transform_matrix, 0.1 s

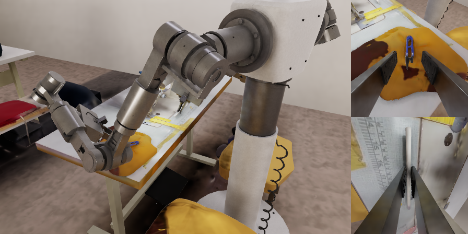R 440 -12 21, 32 12 -94, 88 32 34, 7. L 388 410 66, -24 -66 -71, -94 35 0, 45. Camera -407 830 655, 63 -60 -49, -69 -73 1
right matrix: -0.340 0.883 0.323 0.440 0.940 0.319 0.117 -0.012 0.000 0.344 -0.939 0.021; gripper: 0.007
left matrix: -0.244 -0.938 -0.244 0.388 -0.665 0.346 -0.663 0.410 0.706 0.000 -0.708 0.066; gripper: 0.045

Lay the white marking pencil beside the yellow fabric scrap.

right matrix: -0.339 0.883 0.325 0.443 0.941 0.315 0.124 -0.010 0.007 0.347 -0.938 0.019; gripper: 0.000
left matrix: -0.244 -0.938 -0.245 0.387 -0.662 0.345 -0.665 0.408 0.708 0.000 -0.706 0.065; gripper: 0.044
